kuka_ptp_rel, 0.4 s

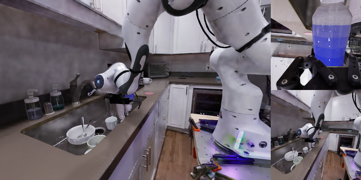R joints 40 42 -44 -115 -53 123 132, 559 -219 88, -6 -94 -35, 100 -3 -9, 63. Camera 217 538 293, 36 -90 -23, -93 -37 -1

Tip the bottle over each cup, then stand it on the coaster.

PTP_REL {A1 -3.17, A2 2.51, A3 -0.04, A4 1.24, A5 -2.53, A6 1.26, A7 -1.25}
GRIP(23.8)
